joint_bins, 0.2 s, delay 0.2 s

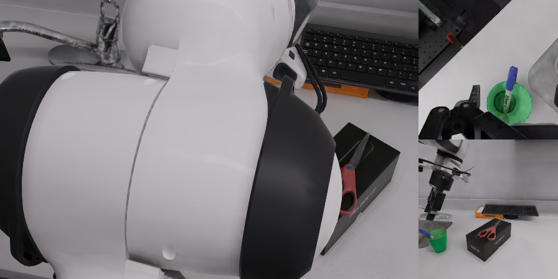R joints -2 -8 -3 -130 20 100 36, 399 55 164, -34 37 -87, 75 67 -1, 82. Camera -196 -78 885, 65 11 -75, 17 -99 0

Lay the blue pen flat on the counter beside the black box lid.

128 125 129 114 137 143 139 255
